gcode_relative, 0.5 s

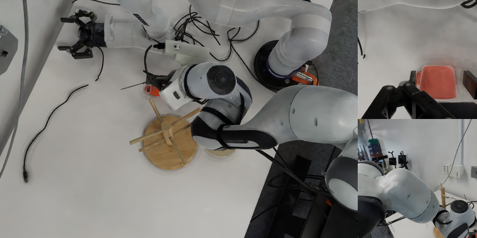R 743 -238 37, 48 0 -88, -83 -34 -45, 70. Camera 573 24 1252, 6 -15 -99, -92 -40 0

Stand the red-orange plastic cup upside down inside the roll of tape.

G91 G1 X0.0 Y-0.6 Z0.5 A0.0 B0.0 C0.0 S69.6
